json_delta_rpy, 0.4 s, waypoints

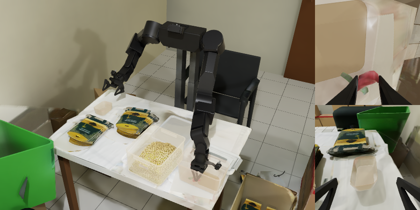R 240 -397 109, 95 -8 -32, -9 -100 0, 99. L 609 380 38, 39 6 -92, 92 5 39, 34. Camera 1718 748 1263, -73 -39 -56, -47 88 0

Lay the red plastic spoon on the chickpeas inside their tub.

{"right": {"position": {"x": -0.2, "y": 0.2, "z": -0.1}, "grip": 1.00}, "left": {"position": {"x": 3.9, "y": 30.4, "z": 113.0}, "rotation": {"roll": -1.5, "pitch": -9.6, "yaw": 6.5}, "grip": 0.28}}
